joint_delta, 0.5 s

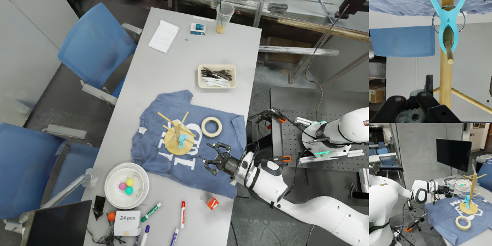R joints 106 86 -56 -137 70 189 40, 566 109 190, 83 -46 -32, 48 88 -2, 62. Camera 646 235 1059, 2 -27 -96, -100 -8 0

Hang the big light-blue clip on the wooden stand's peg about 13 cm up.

R501499500498501499500499
